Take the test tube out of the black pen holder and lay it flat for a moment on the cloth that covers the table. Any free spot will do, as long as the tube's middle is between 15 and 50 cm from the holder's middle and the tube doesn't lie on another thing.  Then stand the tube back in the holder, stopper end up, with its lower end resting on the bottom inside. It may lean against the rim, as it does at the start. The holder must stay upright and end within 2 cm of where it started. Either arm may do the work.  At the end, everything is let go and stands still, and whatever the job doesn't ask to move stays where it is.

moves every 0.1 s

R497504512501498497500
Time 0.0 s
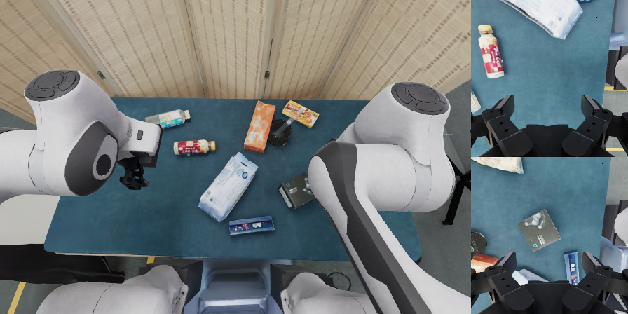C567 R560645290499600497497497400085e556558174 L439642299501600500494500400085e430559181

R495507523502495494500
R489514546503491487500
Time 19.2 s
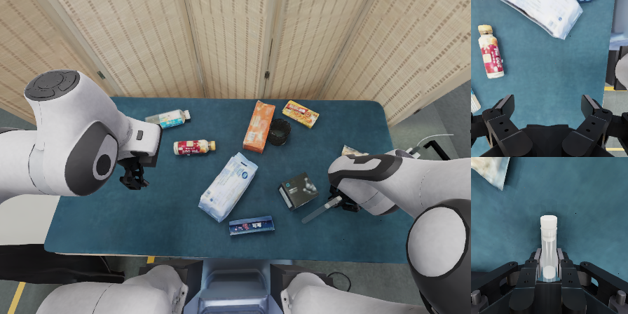C567 R591713288481597488550499413018e569556239 L439642299501600500494500400085e430559181

R500508509
R500504509
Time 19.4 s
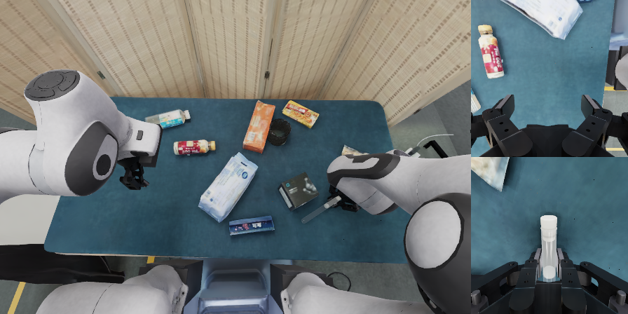C567 R591714288481597488550499413018e569557240 L439642299501600500494500400085e430559181

R500503508
R500502507501498500532
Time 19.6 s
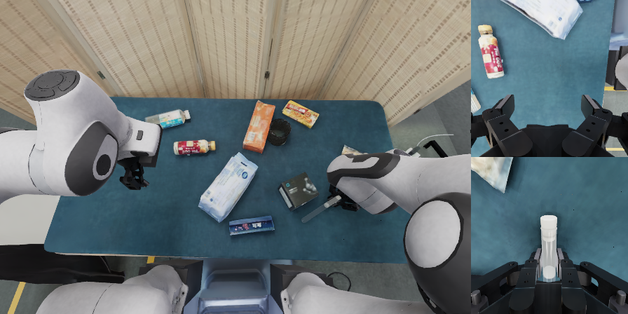C567 R591714289481597488550500414018e569557240 L439642299501600500494500400085e430559181

R500503505501498500532
R500503503501499500531
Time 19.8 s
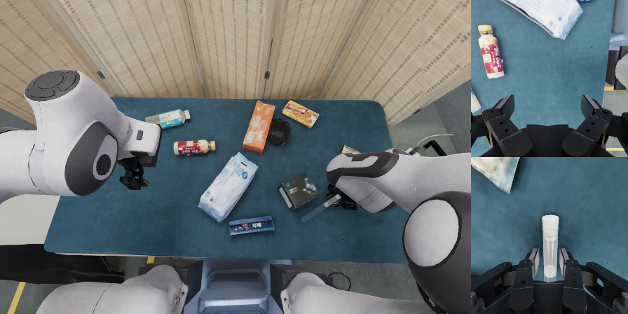C567 R591714290481598489551500414033e569557241 L439642299501600500494500400085e430559181

R501503501500500500522
R501502500500500500513
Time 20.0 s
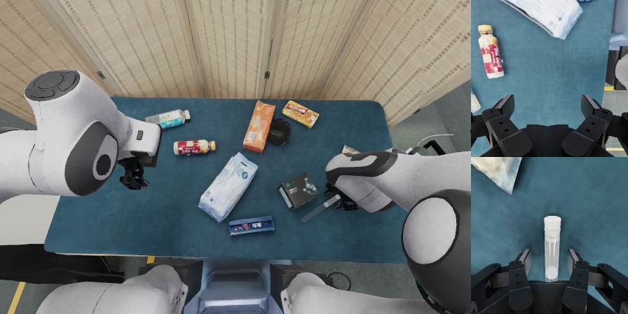C567 R590714290481598489551500414049e570557241 L439642299501600500494500400085e430559181

hold
hold
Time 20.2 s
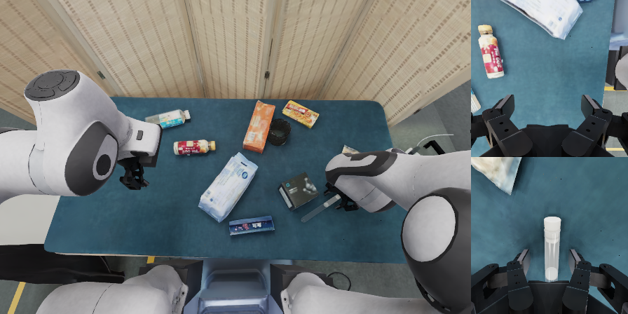C567 R591715290481598489551500414051e570557242 L439642299501600500494500400085e430559181

hold
hold
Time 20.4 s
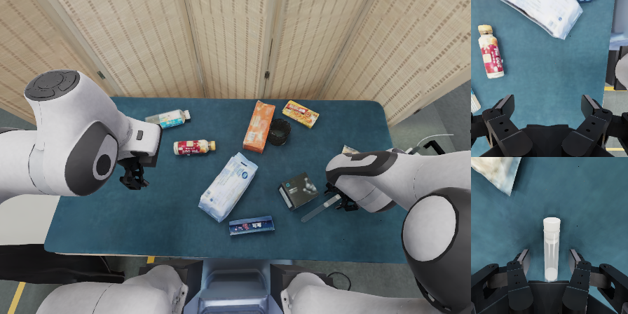C567 R591715290481598489551500414051e570557242 L439642299501600500494500400085e430559181

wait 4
R501491500
R503484501
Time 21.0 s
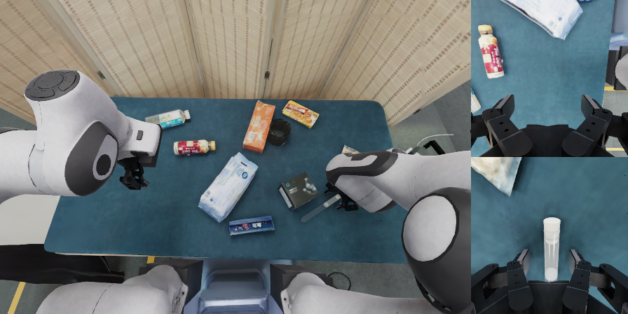C567 R591715290481598489551500414051e570557242 L439642299501600500494500400085e430559181

R505473502
R506463502
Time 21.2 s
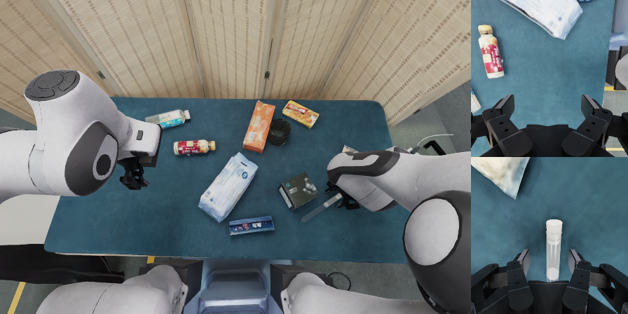C567 R591713291481598490552501414051e570557241 L439642299501600500494500400085e430559181

R506460500
R506461499
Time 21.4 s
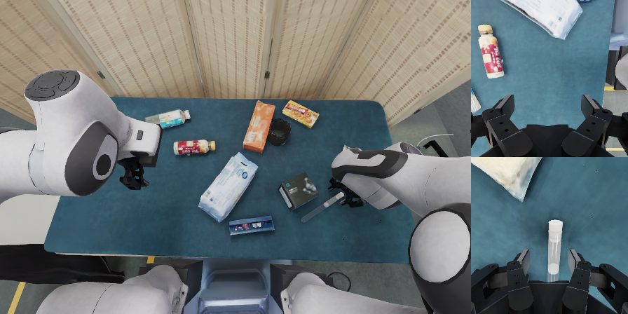C567 R593707293481598490553502415051e569555236 L439642299501600500494500400085e430559181

R503472496
R501482494498502500500
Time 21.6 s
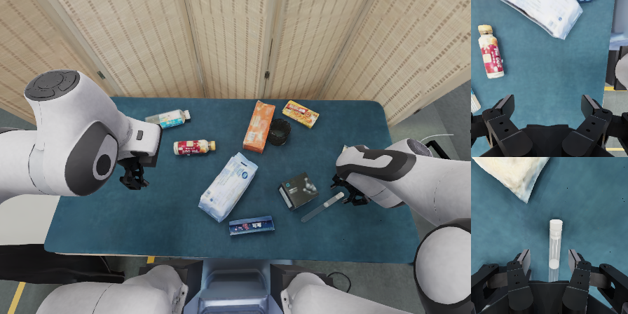C567 R594704294481598491553503415051e568554233 L439642299501600500494500400085e430559181

R499490492497502500500
R499494491497502500500
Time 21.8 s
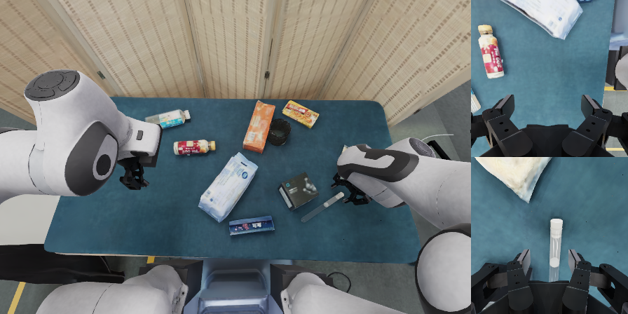C567 R593703294481598491553503415051e567554232 L439642299501600500494500400085e430559181

R499495491497502500500
R500495492497502499500
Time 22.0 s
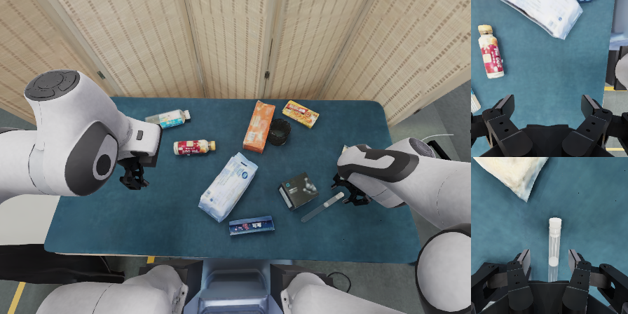C567 R594703293480598490552502415051e567554232 L439642299501600500494500400085e430559181

R499495494498502499500
R499496496
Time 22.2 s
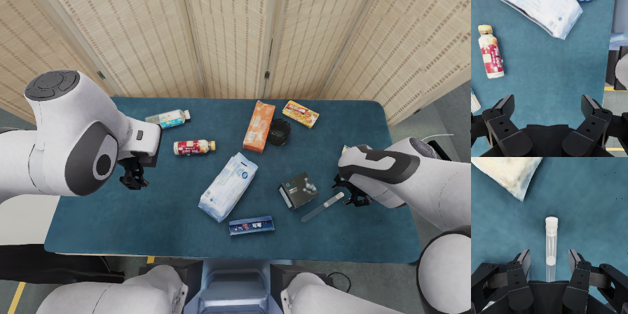C567 R594702292481598489551501414051e567553231 L439642299501600500494500400085e430559181

R497497498
R497499498
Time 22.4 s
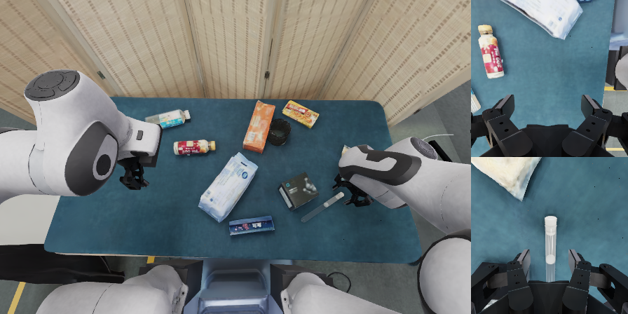C567 R594702292481598489551500414051e567553230 L439642299501600500494500400085e430559181

R497500499
hold
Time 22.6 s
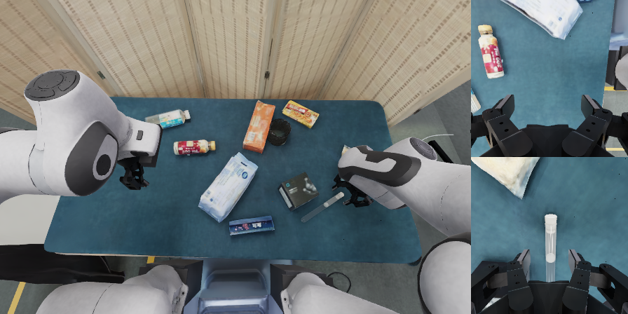C567 R593701291481598489551500414051e567553230 L439642299501600500494500400085e430559181

hold
hold
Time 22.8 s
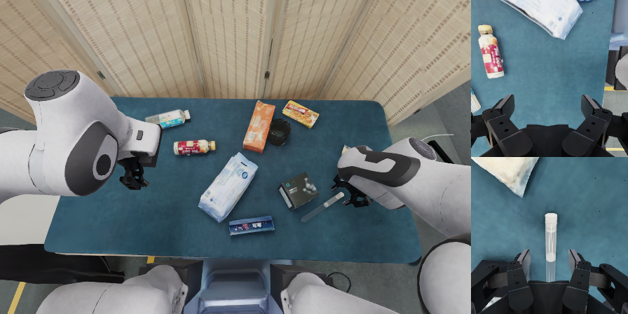C567 R593701291481598489551500414051e567553230 L439642299501600500494500400085e430559181

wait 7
R498512499
R496524496
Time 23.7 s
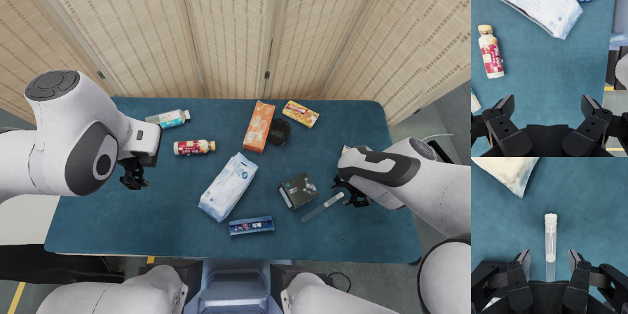C567 R593702291481598489551500414051e567553230 L439642299501600500494500400085e430559181

R494533495
R491538494
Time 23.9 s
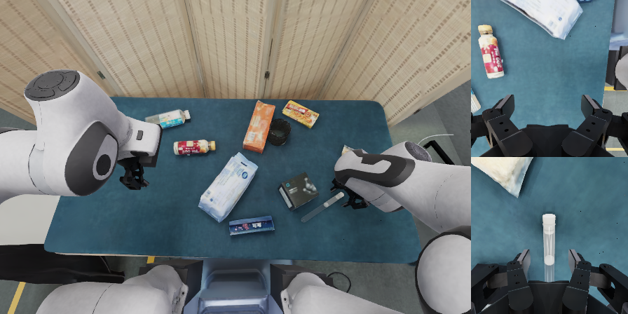C567 R593704290482598490550500414051e567553231 L439642299501600500494500400085e430559181

R492534496
R494528499
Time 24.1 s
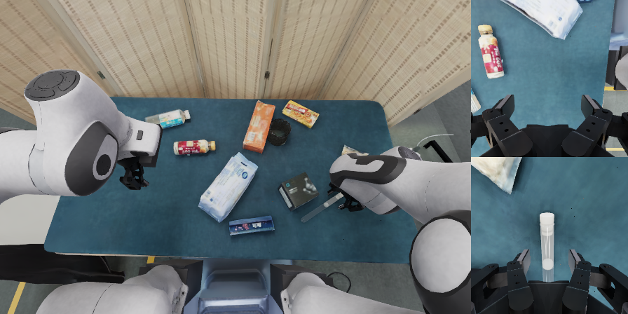C567 R591710289482598489550499413051e568555236 L439642299501600500494500400085e430559181

R496519501
R497512503
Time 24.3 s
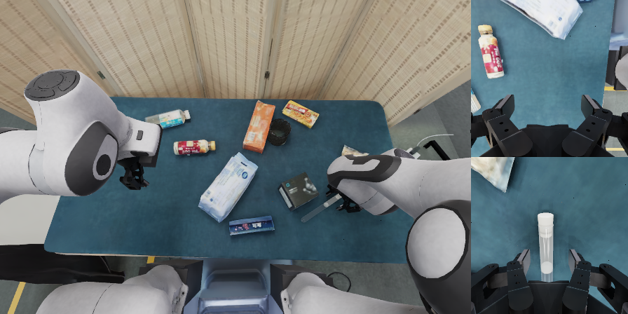C567 R591712288482598488550499413051e569556238 L439642299501600500494500400085e430559181

R498507504
R498505505
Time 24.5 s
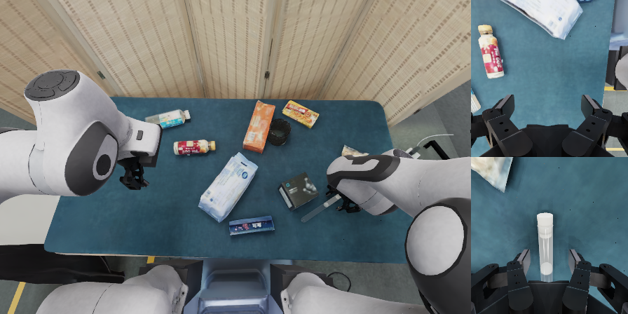C567 R591712288482598488550499413051e569556239 L439642299501600500494500400085e430559181

R498505505501499502460
R499505504500500502460
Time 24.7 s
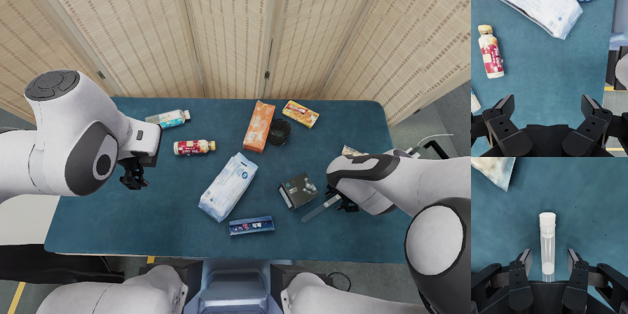C567 R590713289481598489550500414041e569556239 L439642299501600500494500400085e430559181

R500504503500500501460
R502503502500500501464
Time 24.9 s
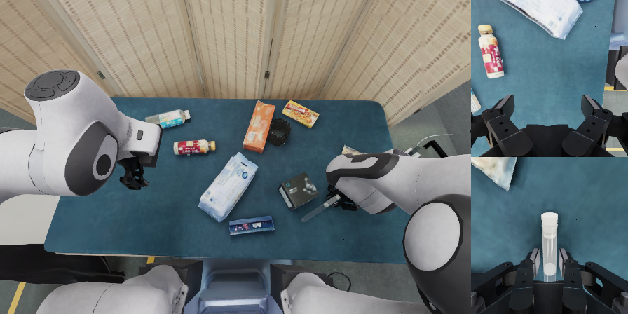C567 R590713289481598489550500414027e569557240 L439642299501600500494500400085e430559181

R502502501500500500473
R502501500500500500482
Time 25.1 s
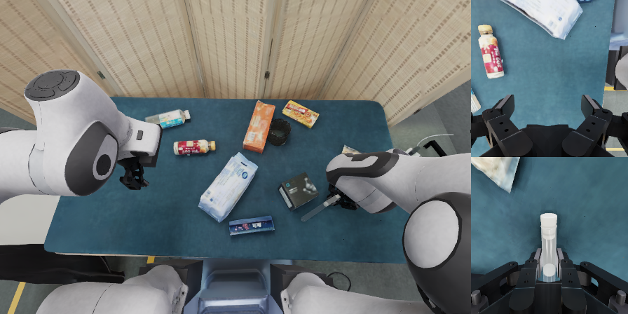C567 R590713290481598489551501414018e569557240 L439642299501600500494500400085e430559181

R501501499500500500482
R501501498500500500482
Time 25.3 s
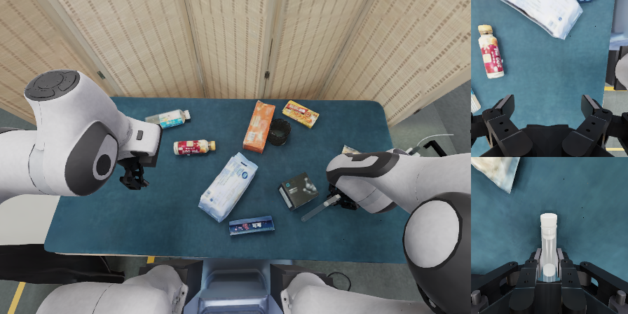C567 R590713290481598489551501414018e569557240 L439642299501600500494500400085e430559181

hold
hold
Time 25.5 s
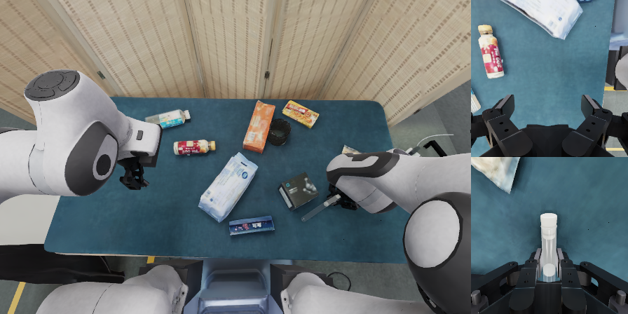C567 R591714290481598489551501414018e569557240 L439642299501600500494500400085e430559181

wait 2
R500489499
R500477499
R500456499
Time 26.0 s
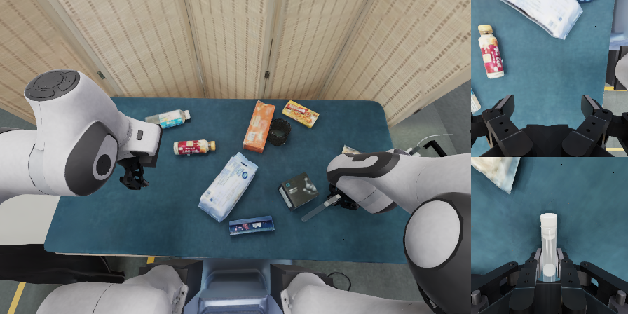C567 R591713290481598489551501414018e569556239 L439642299501600500494500400085e430559181

R500435498
R499425498
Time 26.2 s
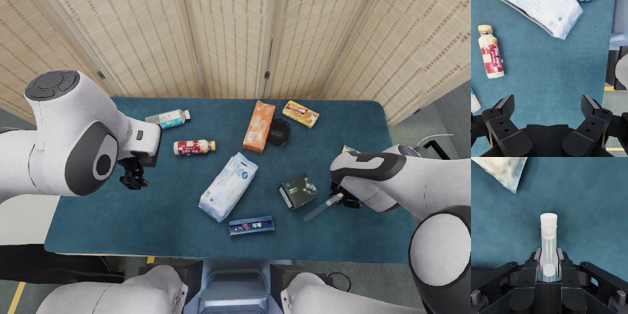C567 R591707290480597488552500415018e568555234 L439642299501600500494500400085e430559181

R498422497
R496441495
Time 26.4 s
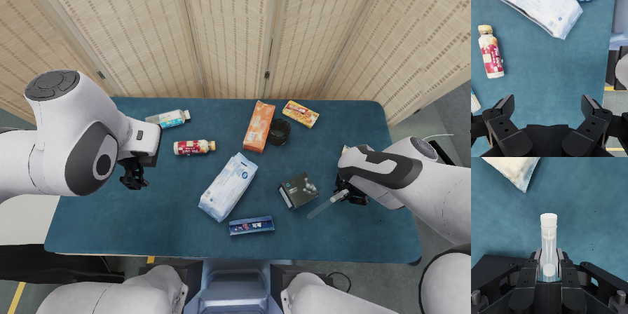C567 R592700291480597489552501415018e566552228 L439642299501600500494500400085e430559181

R496461493
R496479491498502499490
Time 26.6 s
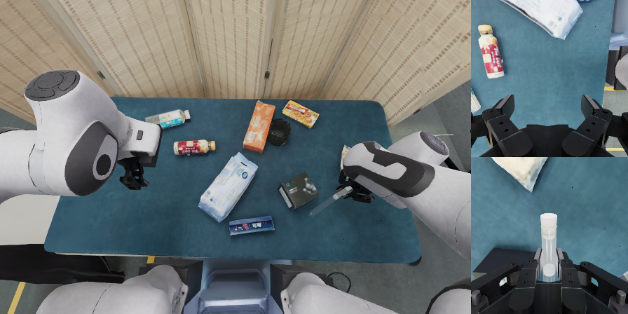C567 R592693292480598491552503415018e564551221 L439642299501600500494500400085e430559181

R496489489497502499490
R497493489497502499490
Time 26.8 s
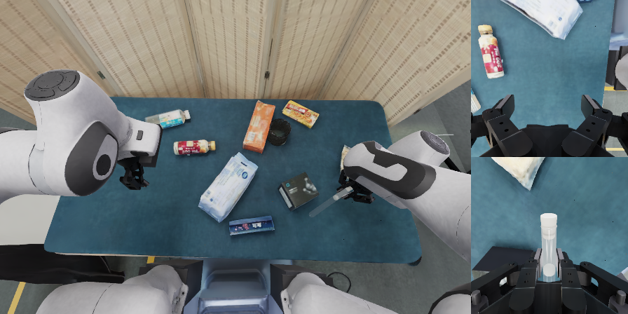C567 R591692291480597489552501415018e563551220 L439642299501600500494500400085e430559181

R497492492
R497492496
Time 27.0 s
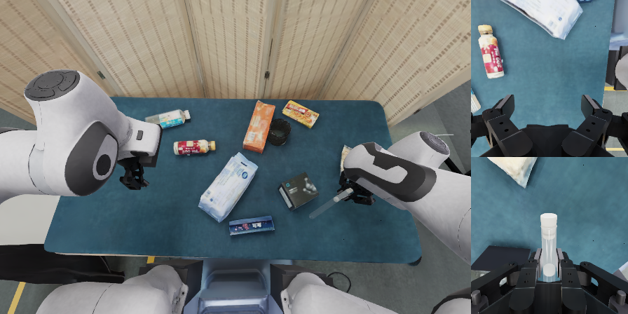C567 R591691289480597488551500414018e563551219 L439642299501600500494500400085e430559181

R497493499
R497496500
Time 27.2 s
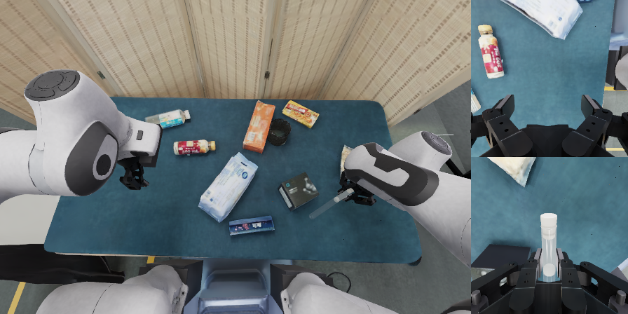C567 R591690289481597489551500414018e563550217 L439642299501600500494500400085e430559181

R498499501
hold
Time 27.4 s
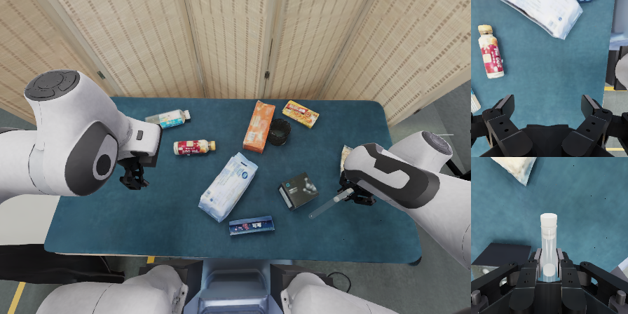C567 R590689289481598489551500414018e562550216 L439642299501600500494500400085e430559181

R501502501
R501502501
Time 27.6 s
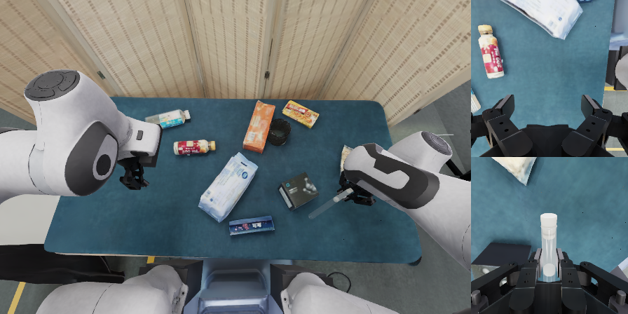C567 R590689289481598489551500414018e562550216 L439642299501600500494500400085e430559181

R501502501
R501502501
R501502501
R501502501
R501502501
R501502501
R498496511501501497490
R494490520503501495490
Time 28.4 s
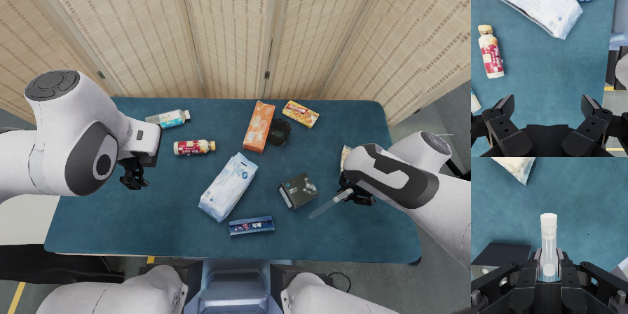C567 R590689289481598489550500414018e562550216 L439642299501600500494500400085e430559181

R487480541506502488490
R480471557509503483490
